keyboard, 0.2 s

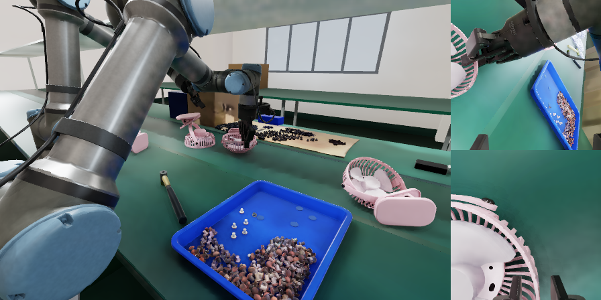R 86 305 918, -2 100 7, 28 8 -96, 28. L -99 124 976, 58 43 -69, -8 -81 -58, 87. Camera 365, 0 34 94, 100 0 0

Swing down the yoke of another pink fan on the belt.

R> r8 s1 x1
